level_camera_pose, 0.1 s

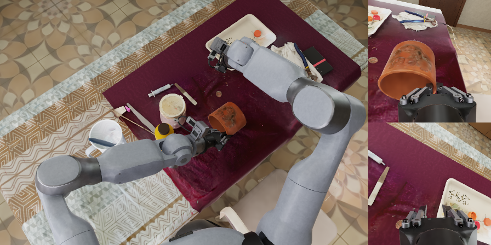R 139 1027 661, -13 86 49, 47 -38 80, 37. L 179 1098 379, 69 62 37, 61 -23 -76, 8. Camera 1158, 0 93 37, 100 0 0
R535757415487586549547462580037 L545775345569562537561477424008

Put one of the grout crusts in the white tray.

R535760413488588547555467577038 L545775345569562537561477424000
